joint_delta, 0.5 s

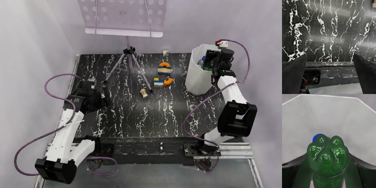R joints -10 88 69 -1 -6 -1, 474 -369 247, 93 -6 -35, -7 -100 -1, 50. L joints -11 53 57 -61 3 -26, 201 246 189, 53 -14 -84, 19 -94 28, 92. Camera -182 25 950, 51 2 -86, 0 -100 -2

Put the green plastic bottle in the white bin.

R494503498519496512458 L500500500500500500501
